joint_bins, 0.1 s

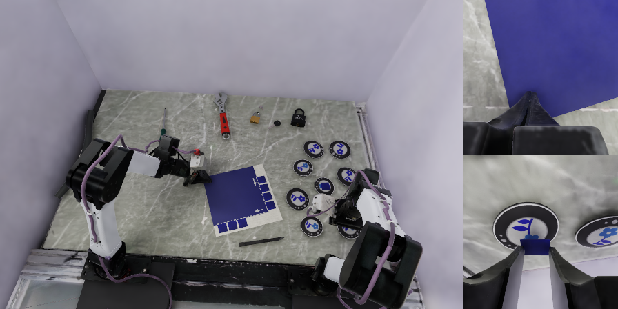R joints -22 75 37 -47 1 -102, 185 -417 41, 8 -4 -100, 98 -17 9, 28. L joints -18 114 50 9 60 50, 319 62 20, 2 -92 -40, -100 -2 -1, 0. Camera -133 -42 920, 53 3 -85, 6 -100 1

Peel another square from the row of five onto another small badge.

128 132 128 127 127 127 0 128 128 128 128 128 128 0
